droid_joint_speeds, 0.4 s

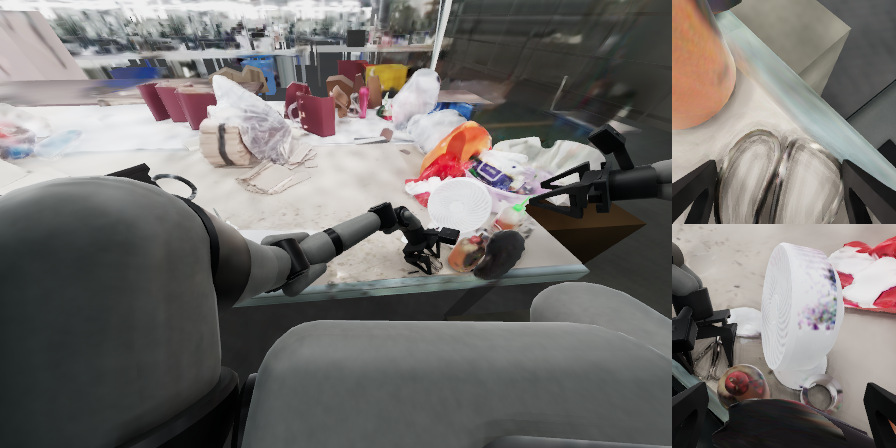R joints 28 63 74 -127 39 53 -80, 429 -393 261, 58 54 -61, 68 -74 0, 89. L joints -29 -3 -53 -74 -19 8 -76, 408 -227 14, -42 -56 -72, -79 61 -1, 70. Torso joints 568. Base. Camera 63 61 532, 70 1 -71, 1 -100 0

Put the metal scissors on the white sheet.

[0.00, 0.00, 0.00, 0.00, 0.00, 0.00, 0.00, 0.01, -0.07, 0.44, -0.02, -0.53, 0.19, 0.13, -0.03, 0.67, 0.000, 0.000, 0.000, 0.000]
